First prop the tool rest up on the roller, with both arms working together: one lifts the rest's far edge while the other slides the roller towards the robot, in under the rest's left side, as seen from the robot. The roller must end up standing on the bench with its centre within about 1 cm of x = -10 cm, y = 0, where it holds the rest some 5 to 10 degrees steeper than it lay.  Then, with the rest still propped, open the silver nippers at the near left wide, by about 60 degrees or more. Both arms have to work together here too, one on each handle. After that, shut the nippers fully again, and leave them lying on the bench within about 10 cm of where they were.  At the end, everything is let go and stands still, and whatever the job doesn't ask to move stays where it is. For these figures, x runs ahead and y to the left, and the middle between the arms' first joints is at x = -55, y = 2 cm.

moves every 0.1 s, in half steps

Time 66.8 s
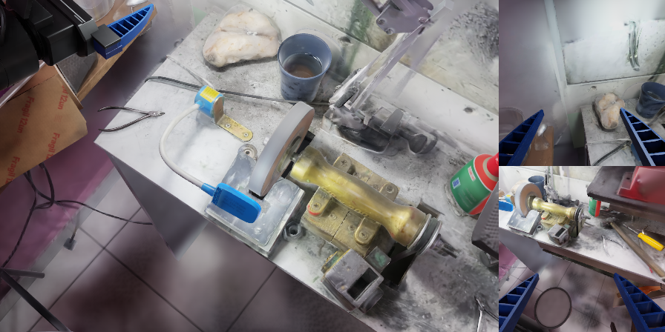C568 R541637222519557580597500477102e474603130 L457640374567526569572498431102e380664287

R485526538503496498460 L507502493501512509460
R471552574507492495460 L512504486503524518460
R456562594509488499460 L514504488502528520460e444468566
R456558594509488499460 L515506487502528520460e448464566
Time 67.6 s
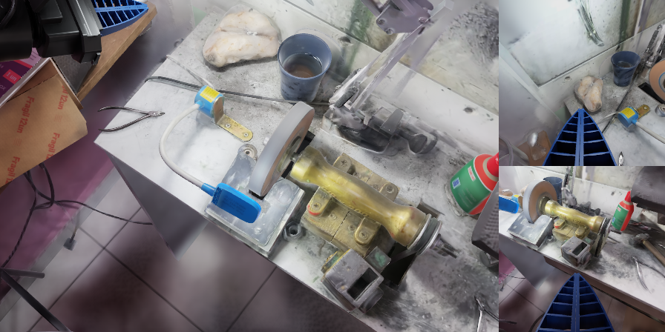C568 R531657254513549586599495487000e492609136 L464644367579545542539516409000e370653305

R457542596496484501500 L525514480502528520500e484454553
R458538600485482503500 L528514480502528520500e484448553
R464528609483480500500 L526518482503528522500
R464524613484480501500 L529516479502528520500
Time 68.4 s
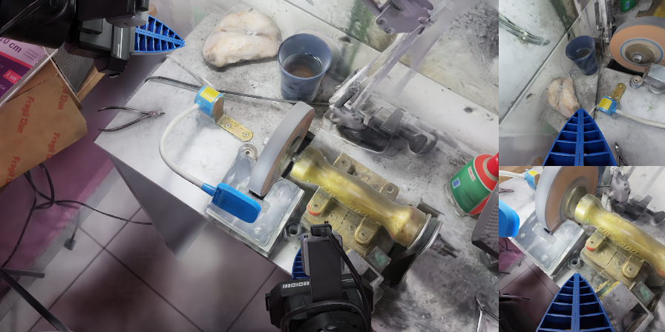C568 R518672292492569572599499512000e526623174 L476652357577562514493530405000e371638320

R484526560490490502500 L544528472514530510500
R485528548496494501500 L548528471515530507500
R487536531 L550532467513530508500
R489536522 L550532467513530508500
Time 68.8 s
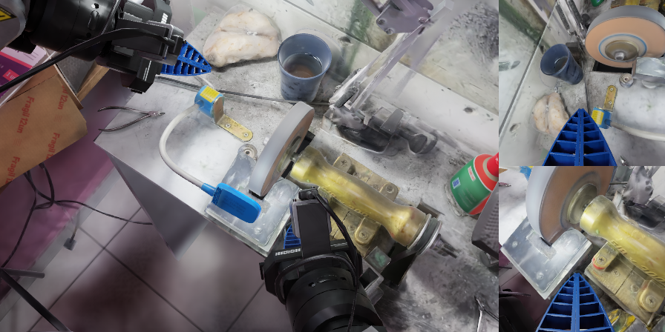C568 R516679300489571569599499516000e527628186 L486658351575566504470539413000e379636322

R484522519 L551532469515530507500e542484507
R477506516 L551534469515530507500e543482506
R478500513 L547536469513530508500
R476498512 L544536469513530508500
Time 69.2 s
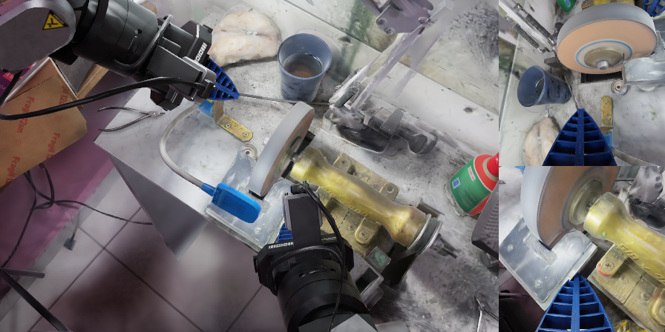C568 R514681303491572569599498514000e526631189 L495665345571570494450545426000e388633322

R474494508 L539536472513528508500
R473490504503498505500 L538534474510524508500
R471486501503496505500 L534536476506518508500
R469482497503496505500 L532536475503512508500
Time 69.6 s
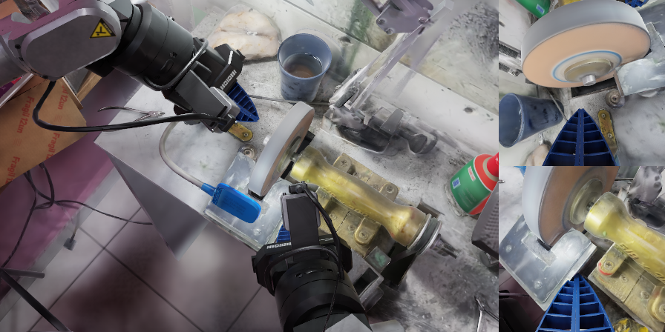C568 R514680302492572569599498514000e525632189 L502673340566574488436546438000e397632321

R468482496503496505500 L527538476503510508500
R468482496503496505500 L526542477505512507500
R469482497503496505500 L515524487503508505500
R470484499505496504500 L505506497
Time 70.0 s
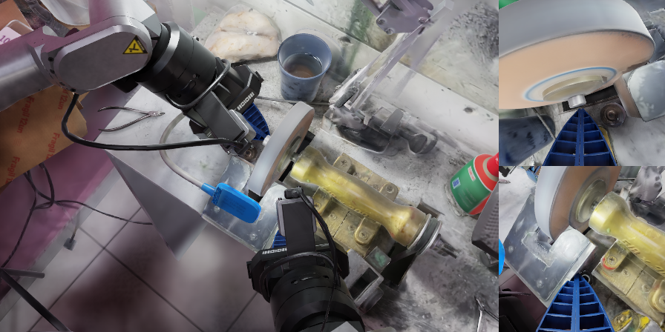C568 R512679300492572568599498514000e526631187 L506679336562577486431545444000e403631319

R472486502505496504500
R475488506503496505500
R476490507503496505500
R476490507503496505500
R476490507503496505500
R476490507503496505500
R476490507503496505500
R476490507503496505500
R476490507503496505500 L502520499
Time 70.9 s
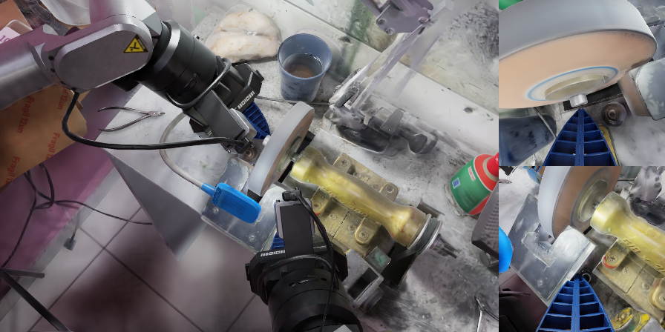C568 R512679299492572569599498514000e525631186 L506679337562577486431545444000e404631319

R476490507503496505500 L500538500
R476490507503496505500 L493534493495496503500
R476490507503496505500 L489520488492492510500
R476490507503496505500 L485508479490492514500
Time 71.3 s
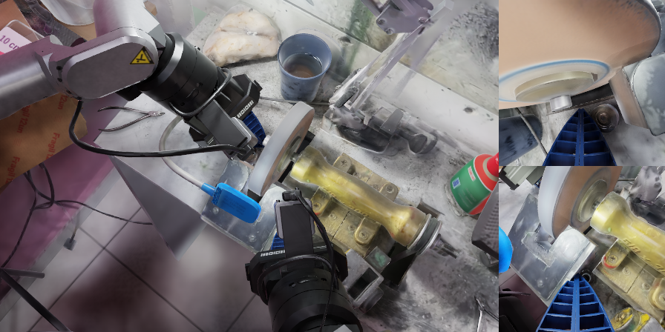C568 R512679299492572569599498514000e525631186 L505685335558580485431540440000e404632318

R476490507503496505500 L482502471487492516500
R476490507503496505500 L480500468487494516500
R476490507503496505500 L481500467487496516500
R476490507503496505500 L483500465486498515500
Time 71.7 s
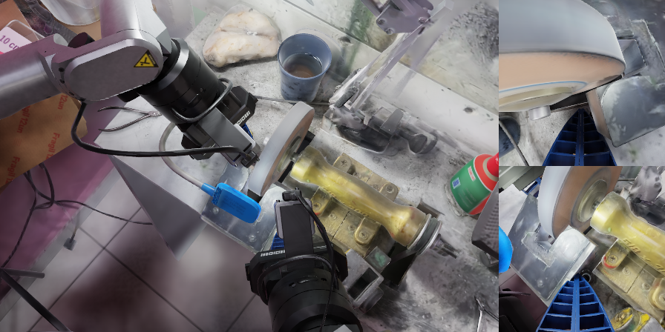C568 R512679299492572569599498514000e525631186 L500685329549585480430525433000e406631318

R476490507503496505500 L483500468485498510500
R476490507503496505500 L483502473486498508500e494488509
R476490507503496505500 L486502473486500505500e494486512
R476490507503496505500 L491502491495502503500
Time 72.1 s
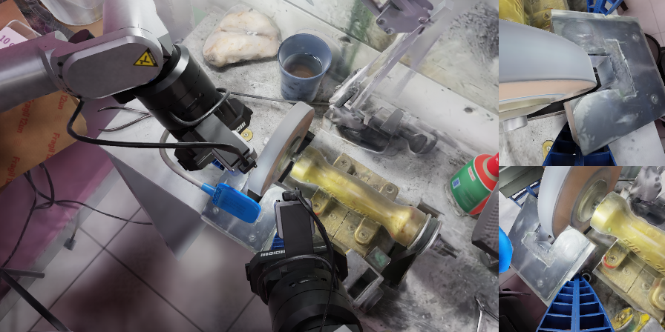C568 R512679299492572569599498514000e525631186 L498686323545585472429515432000e405629319

R476490507503496505500
R476490507503496505500
R476490507503496505500
R476490507503496505500
R476490507503496505500
R476490507503496505500
R476490507503496505500
R476490507503496505500 L506494508
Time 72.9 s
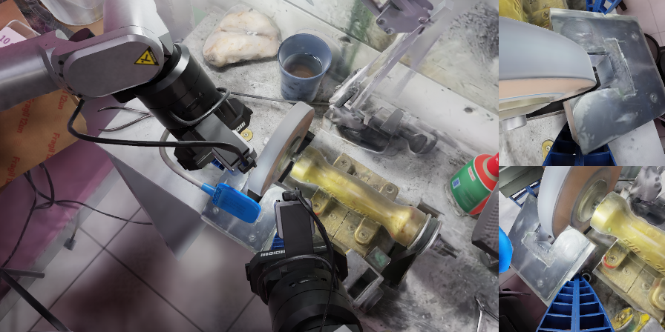C568 R512679299492572569599498514000e525631186 L497686323544585472428514432000e406628319

R476490507503496505500 L511490516499498498500
R478492511503496505500 L507466527488492494500
R478492513503496505500 L496444537480488489500
R480494517503496505500 L479422554478486486500
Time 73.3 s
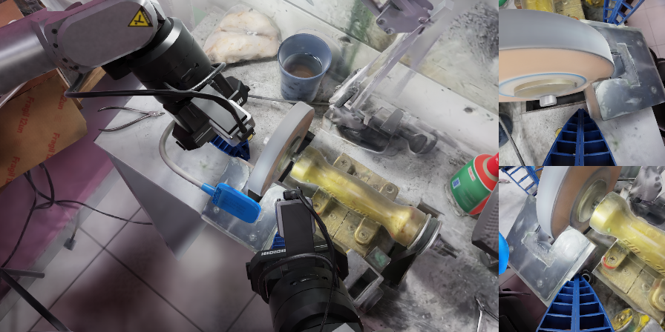C568 R513679300492573568599498514000e526631187 L497678329550580466433511427000e405625321

R482496515503496505500 L467412557476486487500e461462532
R482496515503496505500 L453424555485482496500e449460536
R479496515505496504500 L441442549496482508500
R495496503505496504500 L427462532505482518522
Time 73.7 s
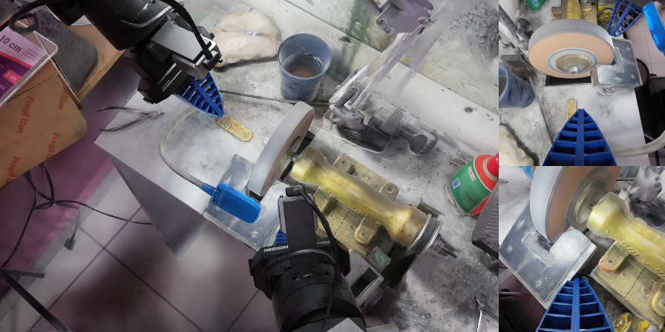C568 R513680301492572569599498514000e526631187 L487663339554577466443503418003e395618327

R510494490503496505500 L417472529513480525522
R514468475 L411496530512484528515e436460520
R519446465 L412514538508486526500e445458516
R501454463494490492500 L409530544508486526500
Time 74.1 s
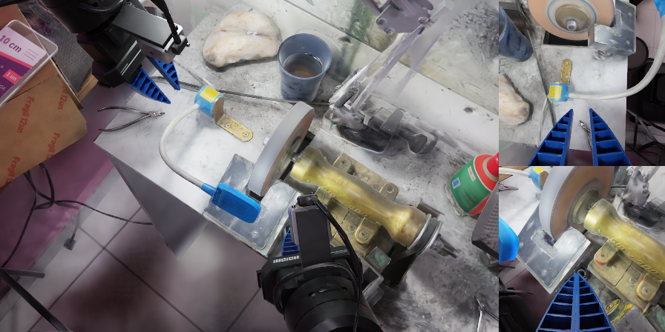C568 R515673296488572569599500517000e527626183 L469663346542588477453499412021e384611331

R485474462488478486500 L412538545508486526500
R464486459483466480500 L420546536507484527500
R452490456479460473500 L429548528507484527500
R440494459476456473500 L444548515509484533500e502472503
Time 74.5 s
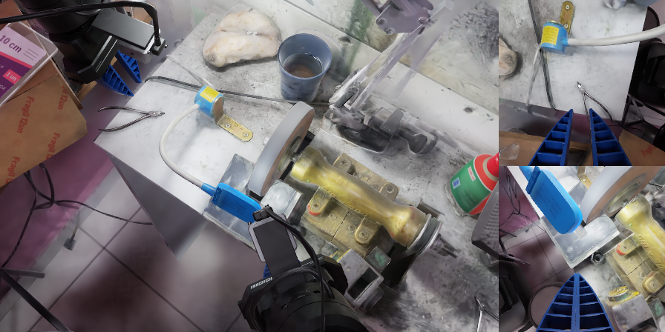C568 R507671286485583554591490541000e531619186 L454672353525596486465496406021e380609331

R440492466477454474500 L452546509512480541500e525466504
R446490486486454476500 L465542503514478544500
R452490502494452477500e515462556 L472546495514476544500
R450490513503450480500e513460542 L488528494508488526500
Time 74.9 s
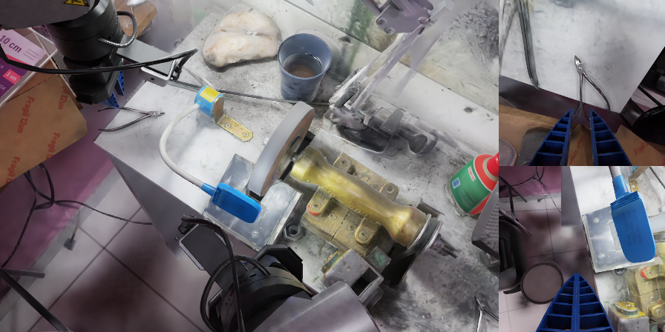C568 R496670284484590541569480570000e534615197 L446681353498600496482496402021e388605331

R453490516511448480500 L497506500503500508500
R443490523513448484500 L501498504e503474500
R433488530512448486500 Le503470500
R427488539511448485500e497488566 L497498507
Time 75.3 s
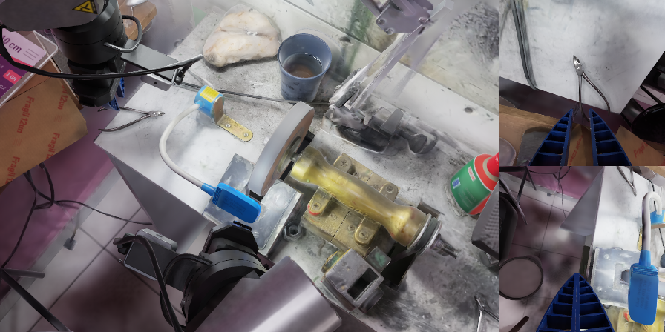C568 R484668289479588542535467588000e533613206 L446682353496600497482496402021e390602331

R425488543513448484500e492480576
R421486548513448484500
R416486551511448485500 Le504468499
R409484559513448484500 Le504464499
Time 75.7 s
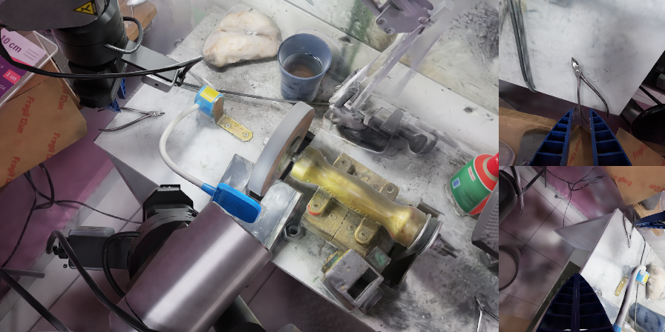C568 R468665299473587541496457590000e530611222 L446682353496600496482496402021e390600331

R407484563513448484500e459476602 L496496508
R443490537506470491500e475474562
R484496511502492496500
hold
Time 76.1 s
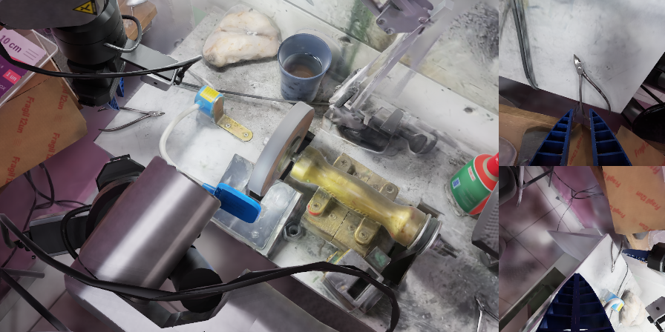C568 R459663305471587540478454586000e526609233 L446682353496600497482496402021e391599331

hold
hold
hold
hold
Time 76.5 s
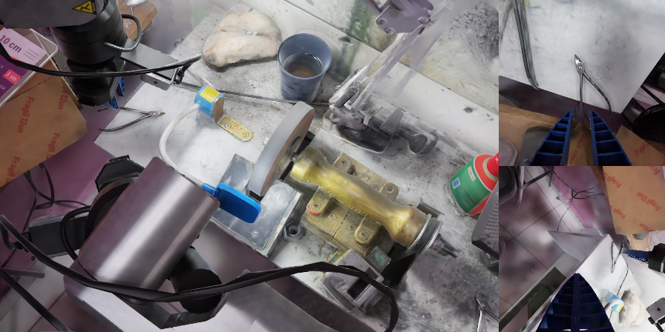C568 R459663305471587539477454586000e525609234 L446682353496600497482496402021e391598331

hold
R486504515503494490523 L499514498500494500500
R473510528505486479523 L499528498500488500500
R467512533506482477516 L496530498500492500500
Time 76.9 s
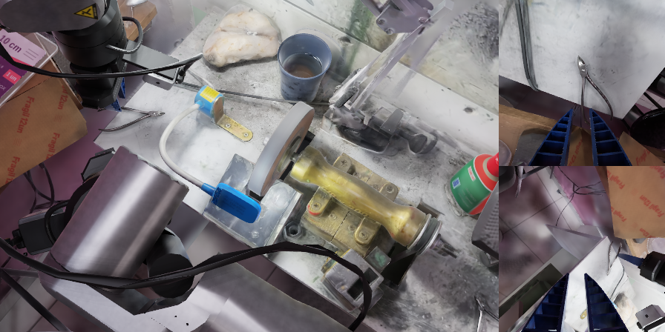C568 R456665309477589540468454583021e522607239 L446685353497600497487497401021e391599331

R470512533506482477500e461462556 L498524497
R473514531506482477500e462454551 L498514497498500501493e509488499
R479512532507482475500 L499510496498500501493e510482498
R482514530506482477500 L500500503501502502482
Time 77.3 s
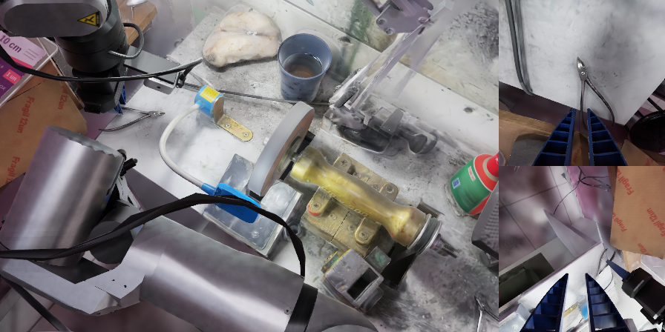C568 R451667316487590542450457576022e514601249 L446687353497600496487496401010e392598331

R482514527506482477500 L500500500501502502485
R487516526506482477500e460466533
R490516524506482477500e462462529
R498514526507482475500 L499498491500488500500
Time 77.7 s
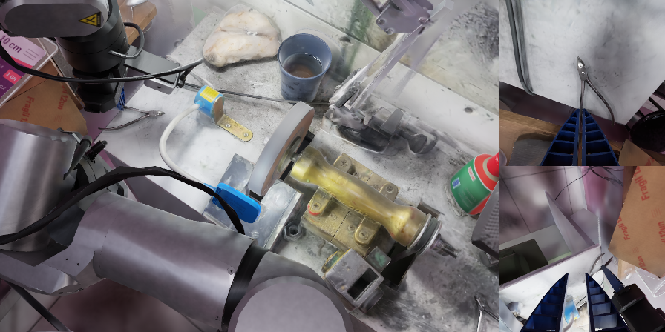C568 R449670321496589545435464566022e506596256 L446687353496600497489496401003e392597331

R498516521507482475500 L499496484500476500500e497480500
R501518516506484477500 L499496484500468500497e497478500
R505518514506484477500e470478516 L499496484501464502497
R510518515507486475500e468474517 L501498480500460500497
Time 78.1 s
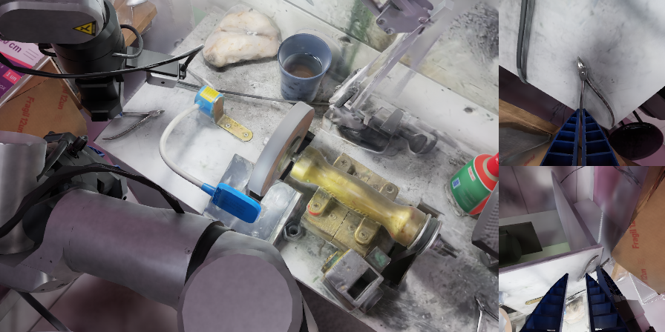C568 R449674325506587549422473557022e500594260 L446687349497600496515496401003e391594331

R513516515508488473500 L503498476500456500497
R515518514508490473500 L506500477500454500497
R515518514508490473500 L508500477500456500497
R519520513508490473500 L509500479500456500497
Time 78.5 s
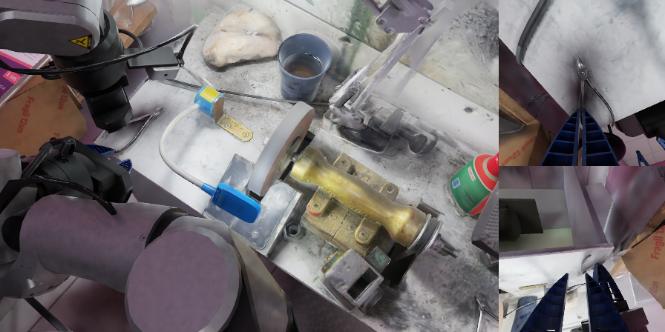C568 R452677328518581556414486549022e493593263 L447687344498600495548496412003e391593331

R522522511508488473500e463488514 L511500478500456500497
R527522508508490473500e465490513 L511500480500458500498
R530518511509488471500 L513502484500462500497
R521528512506494484500 L514502485502468499497
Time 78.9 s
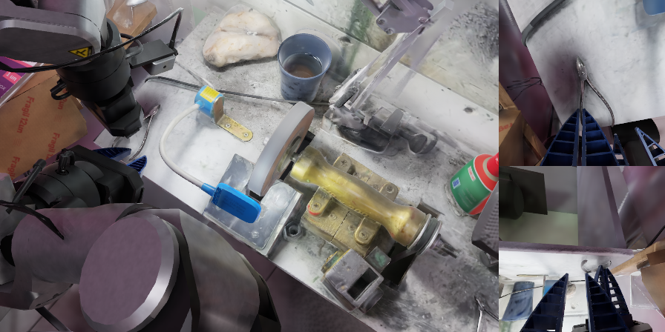C568 R457681330528573562409499542022e487593265 L449687341500600495572496431003e391593331

R512536514 L512502486502472499498
R505532511 L507500493500486500498
R505522507
R502514503497500500491
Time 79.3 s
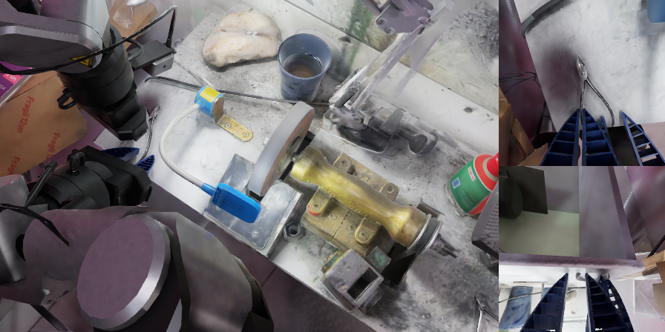C568 R459686333529573562409500542021e486597265 L451687339500600495578496438003e392592331

R501508502497500500491e509522496
R498504501500500500481e509520496
R500504500500502503485
hold
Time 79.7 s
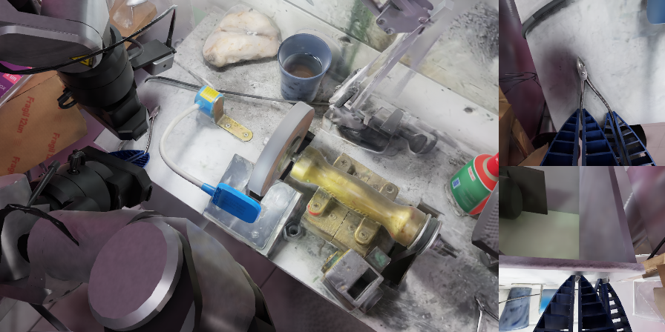C568 R459687333528573562409500542004e487599265 L451687339500600495578496438003e392592331

hold
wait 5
R502498499 L495498503500512500497
R502498499500498500497 L491498509500526500498
R503496500500496500497 L488496514500534500498
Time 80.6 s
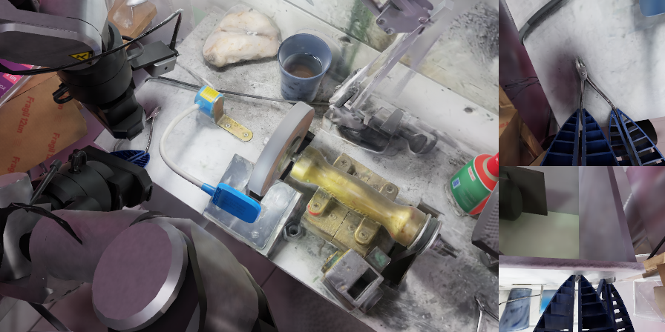C568 R459687333528573562409500541004e488599265 L450687341500600495569497428003e392592331

R503496500502494499497 L485496518499540498498
R504496499502494499497 L488498521499546498498
R504498499 L487500524500548500498
R504498499499494498497 L491500526500548500497
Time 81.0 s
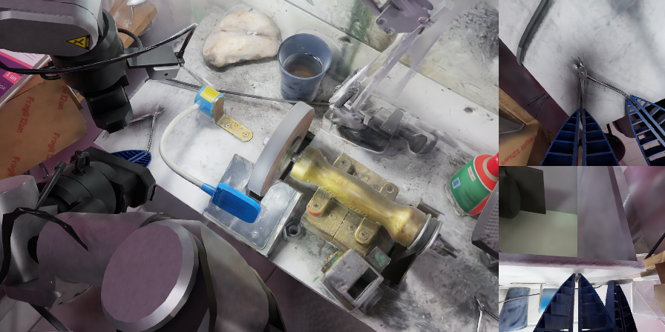C568 R459686333526573563408499538004e490598264 L447686345499600495539496408003e391593331

R504498499499492498497e519510492 L491500526500550500497
R506498501502494499497e519512492 L495502528500550500497
R502500499501496502497 L495504528500550500497
R503500500 L498504526500546500497
